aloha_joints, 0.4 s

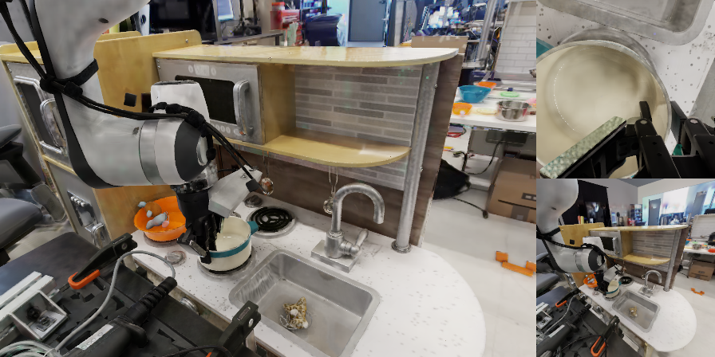R joints 3 45 5 -127 -28 171 -73, 486 115 64, 1 0 -100, -95 -30 -1, 22. Camera 182 -316 502, 67 57 -47, 62 -78 -6
[0.054, 0.790, 0.094, -2.213, -0.492, 2.991, -1.280, 0.25]

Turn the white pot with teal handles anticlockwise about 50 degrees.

[0.004, 0.670, 0.148, -2.282, -0.468, 2.924, -1.301, 0.76]
